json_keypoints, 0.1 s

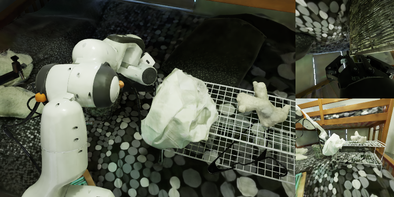R 608 -470 258, 85 -10 -52, 26 93 25, 32. Camera -340 -49 1144, 58 -34 -74, -50 -87 0
{"arm": {"points": [506.1, -458.5, 320.0, 601.6, -494.3, 251.7, 614.8, -445.8, 264.5]}}

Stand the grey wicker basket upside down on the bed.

{"arm": {"points": [511.4, -463.9, 313.9, 611.0, -484.7, 249.5, 616.1, -465.9, 254.4]}}
